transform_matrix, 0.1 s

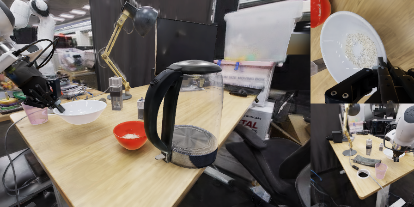R 397 50 82, 31 -49 -81, -44 69 -58, 4. Camera 126 -435 268, 85 43 -32, 46 -89 2
matrix: -0.845 -0.435 0.310 0.397 -0.535 0.688 -0.491 0.050 0.001 -0.581 -0.814 0.082; gripper: 0.004

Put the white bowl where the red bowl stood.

matrix: -0.845 -0.438 0.309 0.397 -0.536 0.687 -0.491 0.051 0.003 -0.580 -0.815 0.081; gripper: 0.000
